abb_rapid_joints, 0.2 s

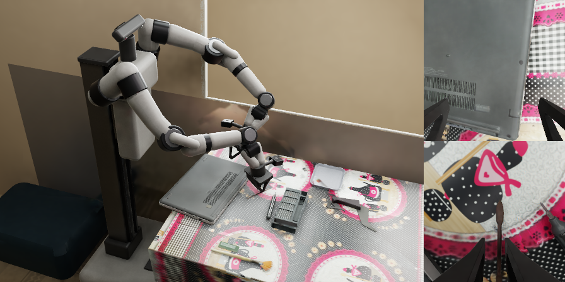R joints -37 5 -45 -72 -1 71 -38, 517 -15 19, 12 16 -98, 80 -60 0, 20. L joints -74 14 -95 -46 -33 -73 -24, 383 83 93, -38 -20 -91, 7 97 -24, 89. Camera 825 -1460 1245, -27 78 -56, 94 33 0
T_ROB_R: MoveAbsJ [-37.3,4.9,-45.4,-72.2,-1.3,71.3,-37.6], vmax, fine, tool0;
T_ROB_R: g_MoveTo 20.1;
T_ROB_L: MoveAbsJ [-74.0,14.3,-95.1,-46.2,-33.2,-73.0,-24.3], vmax, fine, tool0;
T_ROB_L: g_MoveTo 89.4;

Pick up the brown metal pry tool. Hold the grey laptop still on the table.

T_ROB_R: MoveAbsJ [-37.1,5.1,-45.4,-72.8,-1.3,70.9,-37.3], vmax, fine, tool0;
T_ROB_R: g_MoveTo 20.5;
T_ROB_L: MoveAbsJ [-70.9,14.2,-92.9,-45.1,-37.4,-73.6,-22.0], vmax, fine, tool0;
